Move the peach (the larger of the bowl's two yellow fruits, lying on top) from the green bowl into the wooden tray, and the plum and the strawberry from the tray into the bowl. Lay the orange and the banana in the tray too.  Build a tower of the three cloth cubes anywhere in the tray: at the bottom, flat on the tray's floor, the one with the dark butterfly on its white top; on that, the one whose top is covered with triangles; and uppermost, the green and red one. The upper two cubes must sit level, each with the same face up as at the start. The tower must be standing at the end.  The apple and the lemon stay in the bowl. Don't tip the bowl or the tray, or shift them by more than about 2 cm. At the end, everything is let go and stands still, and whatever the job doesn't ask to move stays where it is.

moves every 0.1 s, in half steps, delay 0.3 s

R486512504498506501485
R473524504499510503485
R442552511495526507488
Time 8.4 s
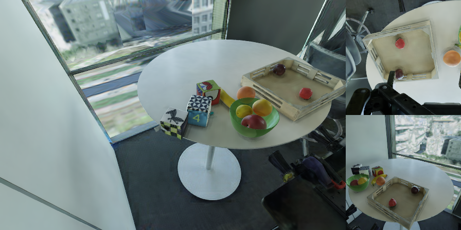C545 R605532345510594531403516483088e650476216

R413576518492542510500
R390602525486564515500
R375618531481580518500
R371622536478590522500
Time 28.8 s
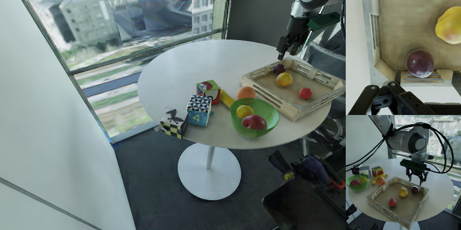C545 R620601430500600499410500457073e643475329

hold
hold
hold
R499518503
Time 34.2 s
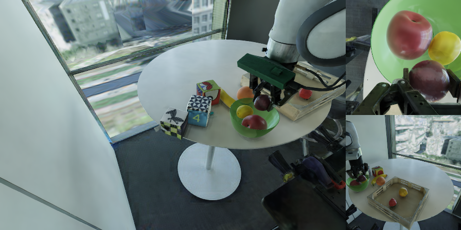C545 R565601352500600501449499586054e620454290

R501506497
R501506497
R501506497497498499514
R500504496497498499511
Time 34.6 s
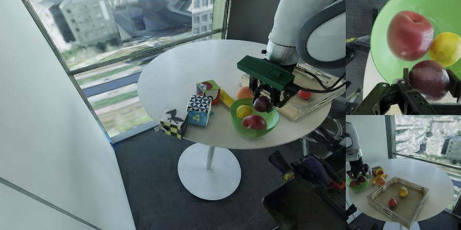C545 R565601352500600501449499586054e620454291

R498502497497500499511
R497500499497500499505
hold
hold
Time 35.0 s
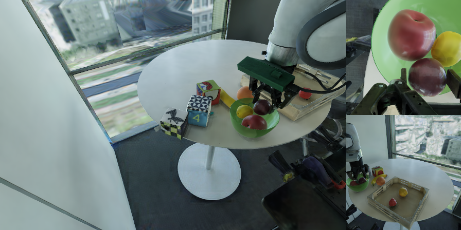C545 R566602352500600500449500586065e620454292

hold
hold
hold
hold
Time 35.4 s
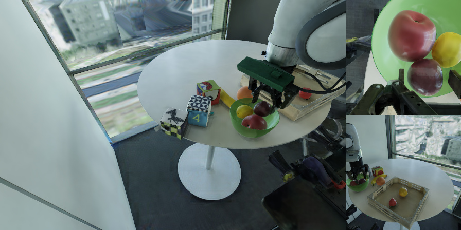C545 R565602352500600500449500586065e620454292

hold
hold
hold
hold
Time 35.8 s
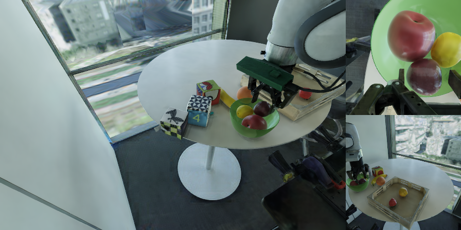C545 R565602352500600499449501586065e620454292

R500482500
R500466500
R499440503
R502418508
R506424538504496500523
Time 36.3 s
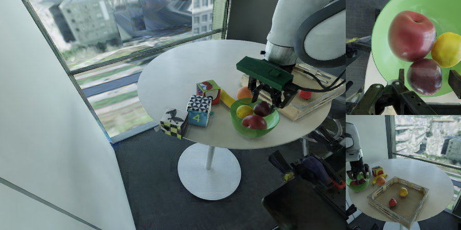C545 R565602352500600498450502586065e620454291

R507436568506496499523
R505466608504496500521
R506494640503498501511
R503522649
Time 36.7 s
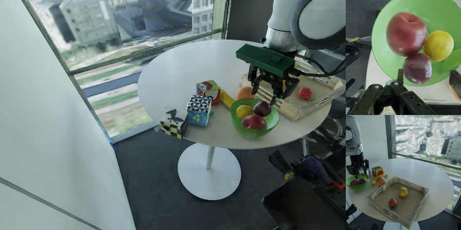C545 R564592356500600499450501587077e621453288

R497544641
R489558604494500501500
R485560569494500501500
R484544537
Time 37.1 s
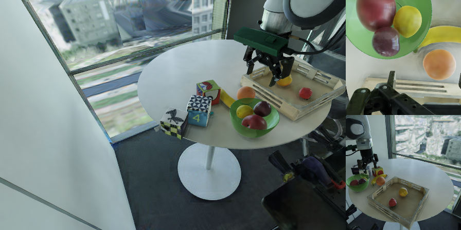C545 R567590376501600502449499586088e622456297

R485522518
R489506509
R493496504
R496496500
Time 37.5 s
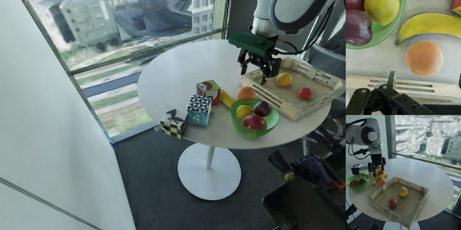C545 R566598384500600498448501586088e623461310

R496496500
R497496499
hold
hold
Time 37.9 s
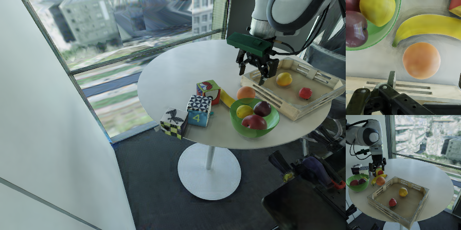C545 R565598385500600498448501586088e623461311

R504498500
R504498500
R503496498
R502496499
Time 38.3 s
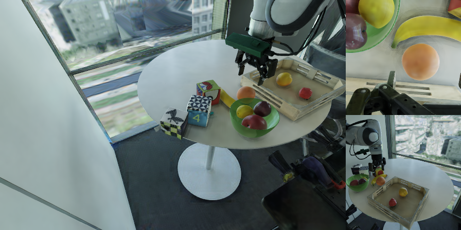C545 R564598385500600499449501586088e623461311

hold
hold
hold
R502502496
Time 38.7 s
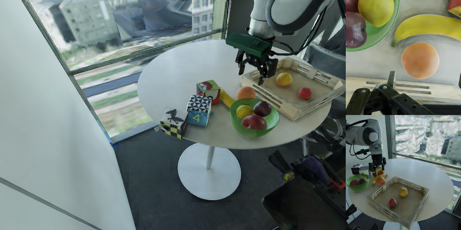C545 R565598385500600499449501586088e623461311

R501502497
R501502497
R500518500
R499532503
R498562504
R494590506
R490600506
R487600505
